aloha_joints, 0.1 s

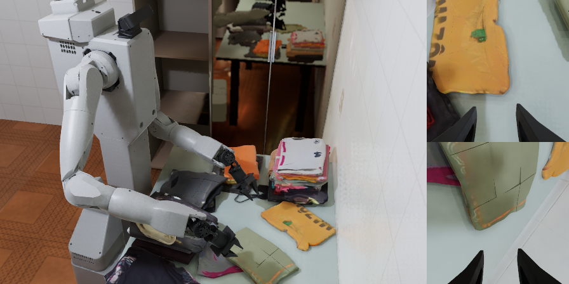R joints -21 -48 29 75 60 33 27, 686 -400 150, 58 34 -74, 45 63 64, 32. L joints 9 -4 -21 -81 -32 44 17, 653 -28 101, 69 -18 -70, -53 -78 -32, 38. Camera 962 -1461 1389, -27 78 -56, 94 33 0
[0.159, -0.069, -0.365, -1.415, -0.556, 0.765, 0.295, 0.42, -0.373, -0.842, 0.510, 1.304, 1.042, 0.575, 0.475, 0.36]

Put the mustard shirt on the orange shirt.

[0.161, -0.074, -0.364, -1.412, -0.547, 0.760, 0.281, 0.42, -0.377, -0.844, 0.512, 1.306, 1.039, 0.581, 0.480, 0.38]
